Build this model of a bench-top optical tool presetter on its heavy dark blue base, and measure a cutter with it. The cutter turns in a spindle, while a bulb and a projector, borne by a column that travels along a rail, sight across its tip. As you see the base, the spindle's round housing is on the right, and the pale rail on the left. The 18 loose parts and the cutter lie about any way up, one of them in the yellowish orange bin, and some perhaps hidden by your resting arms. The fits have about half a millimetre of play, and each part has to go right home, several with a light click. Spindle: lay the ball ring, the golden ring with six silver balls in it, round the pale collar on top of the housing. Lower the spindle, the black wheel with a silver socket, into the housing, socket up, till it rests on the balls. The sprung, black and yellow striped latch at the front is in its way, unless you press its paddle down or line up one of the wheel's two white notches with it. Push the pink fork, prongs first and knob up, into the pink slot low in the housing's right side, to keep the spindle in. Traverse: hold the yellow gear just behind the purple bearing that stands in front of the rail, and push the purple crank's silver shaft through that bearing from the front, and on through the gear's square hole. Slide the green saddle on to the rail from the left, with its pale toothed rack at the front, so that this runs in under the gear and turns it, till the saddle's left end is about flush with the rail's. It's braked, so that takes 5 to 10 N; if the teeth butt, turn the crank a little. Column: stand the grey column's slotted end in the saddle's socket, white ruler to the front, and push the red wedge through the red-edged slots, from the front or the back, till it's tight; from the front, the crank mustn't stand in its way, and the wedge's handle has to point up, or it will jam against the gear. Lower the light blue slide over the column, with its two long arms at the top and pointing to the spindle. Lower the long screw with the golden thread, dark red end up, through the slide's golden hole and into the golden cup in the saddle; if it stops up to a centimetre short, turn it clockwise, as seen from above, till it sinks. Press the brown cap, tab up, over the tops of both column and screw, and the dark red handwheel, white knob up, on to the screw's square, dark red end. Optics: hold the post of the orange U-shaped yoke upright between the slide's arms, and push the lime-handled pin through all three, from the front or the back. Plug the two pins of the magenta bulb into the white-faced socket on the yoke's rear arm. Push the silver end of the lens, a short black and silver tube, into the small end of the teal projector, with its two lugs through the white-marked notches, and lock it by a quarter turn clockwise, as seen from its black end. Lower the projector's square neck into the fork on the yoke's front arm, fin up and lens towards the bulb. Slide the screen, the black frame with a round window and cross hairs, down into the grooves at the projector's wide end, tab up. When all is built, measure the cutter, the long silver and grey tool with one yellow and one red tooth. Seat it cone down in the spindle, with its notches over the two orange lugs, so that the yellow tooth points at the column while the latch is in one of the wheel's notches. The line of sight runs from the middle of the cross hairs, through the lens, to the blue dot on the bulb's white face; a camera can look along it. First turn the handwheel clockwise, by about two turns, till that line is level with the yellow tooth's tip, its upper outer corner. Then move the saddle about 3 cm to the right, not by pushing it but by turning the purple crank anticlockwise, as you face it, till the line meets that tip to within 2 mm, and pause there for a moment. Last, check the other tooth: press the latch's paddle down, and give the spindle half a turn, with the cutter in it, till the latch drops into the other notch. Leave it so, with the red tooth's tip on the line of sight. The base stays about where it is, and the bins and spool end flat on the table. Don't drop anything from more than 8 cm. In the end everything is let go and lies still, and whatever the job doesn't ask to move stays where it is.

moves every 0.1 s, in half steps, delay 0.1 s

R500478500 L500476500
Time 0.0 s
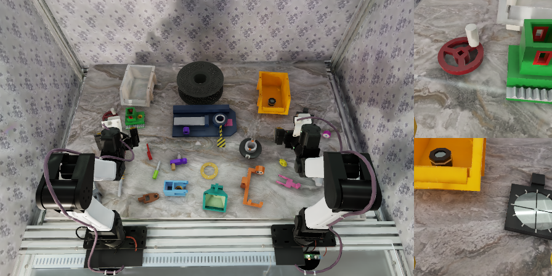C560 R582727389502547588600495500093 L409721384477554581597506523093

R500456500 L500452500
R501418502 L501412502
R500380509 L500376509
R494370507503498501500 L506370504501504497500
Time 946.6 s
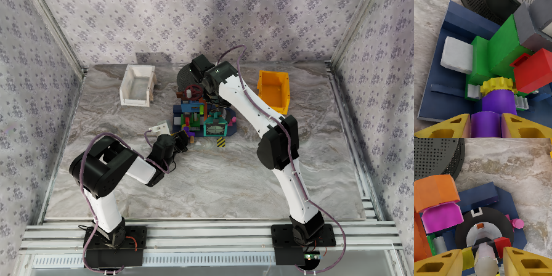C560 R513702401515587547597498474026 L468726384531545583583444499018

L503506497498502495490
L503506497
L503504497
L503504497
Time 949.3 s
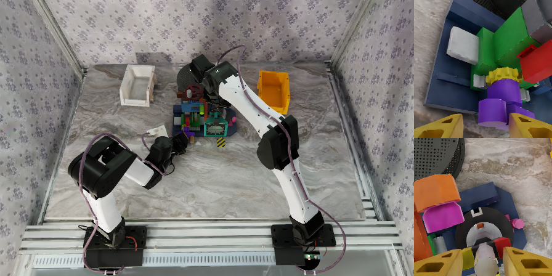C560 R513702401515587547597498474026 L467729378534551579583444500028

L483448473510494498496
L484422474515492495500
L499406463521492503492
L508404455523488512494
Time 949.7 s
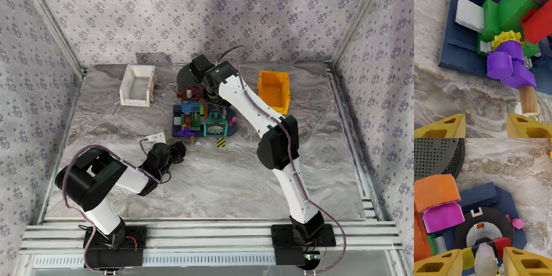C560 R513702401515587547597498474026 L466725371536551578584445498022

L520418453522484525492
L521432460522478534495
L508446483520474530500
L521440503525474530495
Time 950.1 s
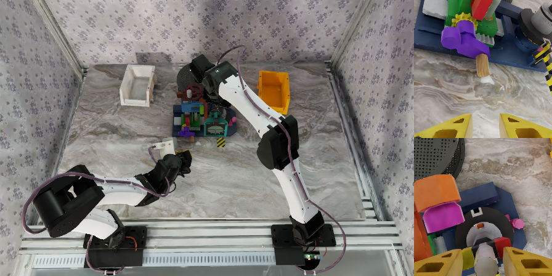C560 R513702401515587547597498474026 L475719359530554579592461492014

L536434512529472531495
L537438514529476524500
L543452518527478525500
L544462524528476527500
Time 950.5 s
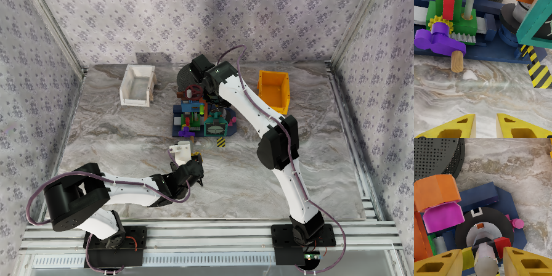C560 R513702401515587547597498474026 L484717358520552583597476492011

L557464524528478527500
L569466526527482525489
L566468529526482523489
L570472534526482523500
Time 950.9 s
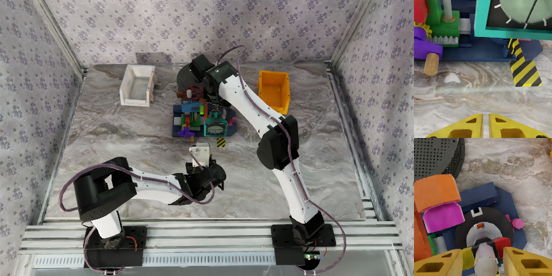C560 R513702401515587547597498474026 L495718359512551585599489493000

L543470527523484516500
L533476533522484510500
L525480539520486506500
L532484547519486502500
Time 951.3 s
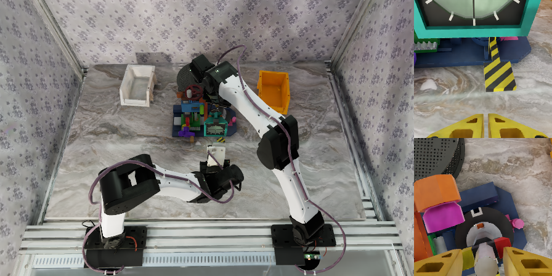C560 R513702401515587547597498474026 L503721361507549587600498493000

L523476540520486500500
L517468543520488495500
L512464545519486494500
L510462546520486491500
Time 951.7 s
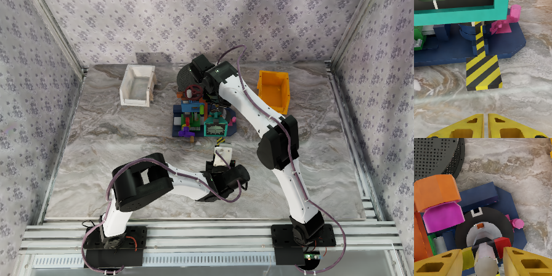C560 R513702401515587547597498474026 L506724363505550587600503492000

L511462548519486489500
L508462547518488487500
L510462546518488487500
L510462546518488487500
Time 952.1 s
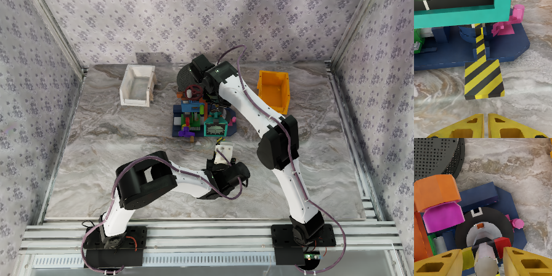C560 R513702401515587547597498474026 L506725365504549587600504494000

L512464545518490487500
L513464543518490485500
L513462538518490485500
L513460534516490486500
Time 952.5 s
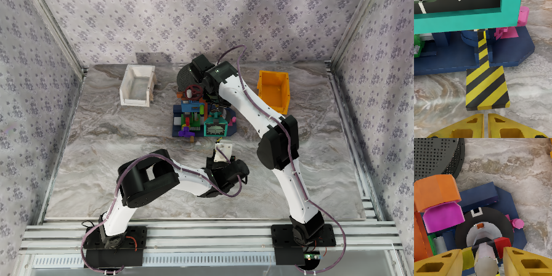C560 R513702401515587547597498474026 L506726368503548588600504494000

L514460531516490486500
L512458532516490486500
L511462530516490486500
L509462529516490486500
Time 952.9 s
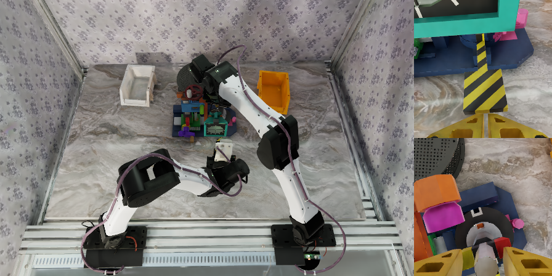C560 R513702401515587547597498474026 L507726368503548588600503494000

L507464525515492489500
L507464525514492487500
L507464525514490487500
L506464523514490487500
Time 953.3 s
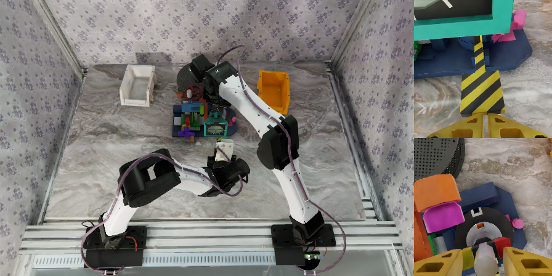C560 R513702401515587547597498474026 L507726368503547588600505494000

L506464523513490485500
L506464523513492485500
L506464523513492485500
L506464523513492485500
L506464523513492485500
L506464523513492485500
L500500500500500500500
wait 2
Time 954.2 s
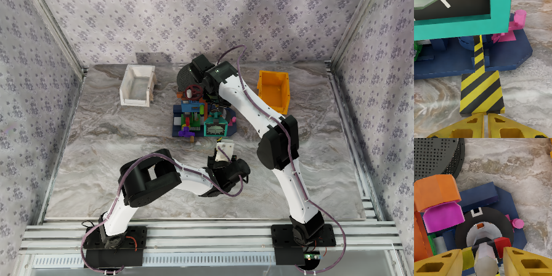C560 R513702401515587547597498474026 L507726368503547588600505494000

hold
L501482506506496493500
L502466510510492489500
L503456503511492486500
L506446495513490485500
L505446496513490485500
L504448498513492485500
L499456498510492489500
L500462496508494490500
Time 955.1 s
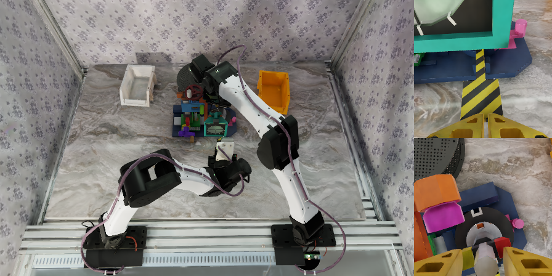C560 R513702401515587547597498474026 L507724369501544590600503497000

L500462496508496490500
L502464495507496490500
L504466494506498489500
L504472494505500491500
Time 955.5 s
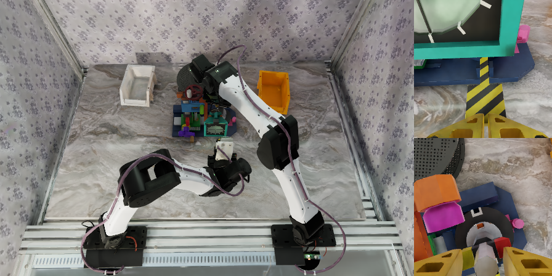C560 R513702401515587547597498474026 L507721369501542591600500499000

L504484494
L502498495
L498506496
L497508497
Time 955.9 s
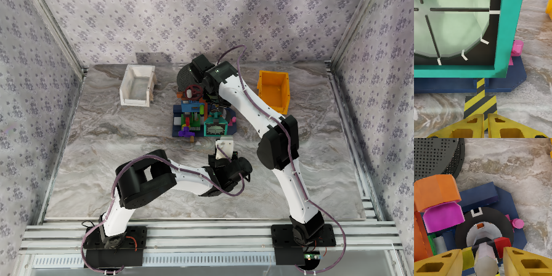C560 R513702401515587547597498474026 L508719368502541591600498499000

L497508499
L497508499
L497508497
L497508497
L497508499
L499506498
L500504500
L500504500
L499510507498500501506
L497516517
L496522524
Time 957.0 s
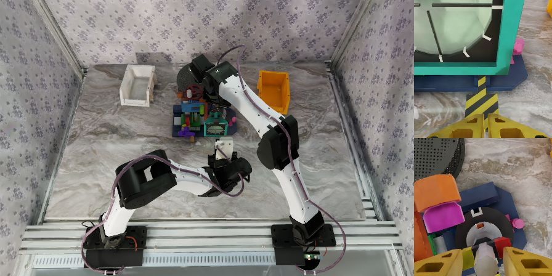C560 R513702401515587547597498474026 L508719368502541591600497499000

L495528528499500503500
L494536525
L493544519496500506500
L496550511495500509500
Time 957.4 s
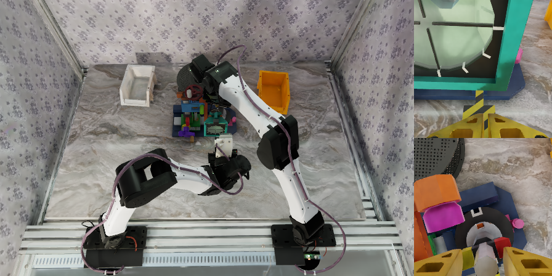C560 R513702401515587547597498474026 L508718370503539592600495499000

L495552509495502509500
R500500500500500500495 L494554507493502510500
R500500500500500500495 L494554507493502510500
R500500500500500500492 L494554507493502510500
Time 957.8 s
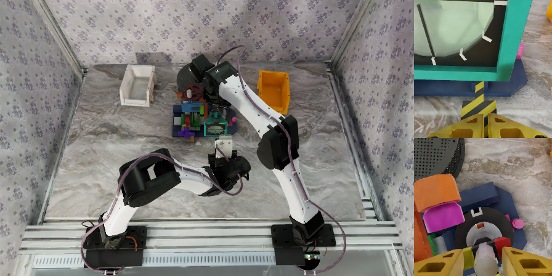C560 R513702401515587547597498474021 L508721371502539592600495499000

R500500500500500500492 L494556507493502508500
R500500500500500500492 L494558505491502509500
R500500500500500500493 L494556505491502509500
R500500500500500500494 L494554505493502508500
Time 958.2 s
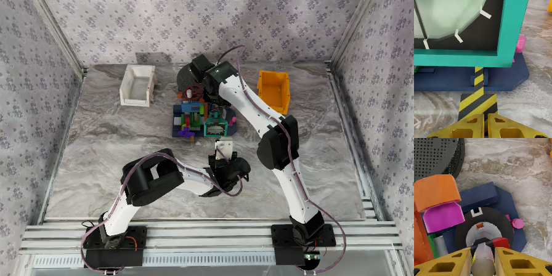C560 R513702401515587547597498474015 L508723371502539592600496499000

R500500500500500500495 L494558505491504509500
R500500500500500500495 L493560503491504509500
R500500500500500500506 L491558504492504510500
L491556504492502510500
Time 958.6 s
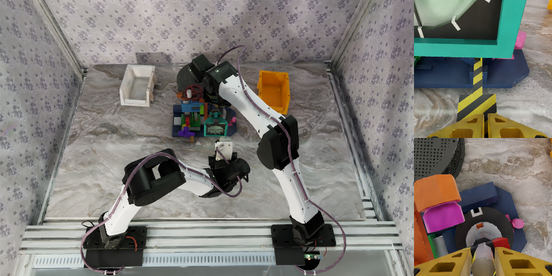C560 R513702401515587547597498474015 L508725371503539592600495499000

L491552504490502511500
L491550504490502511500
L491548504490502511500
L491548504490502511500
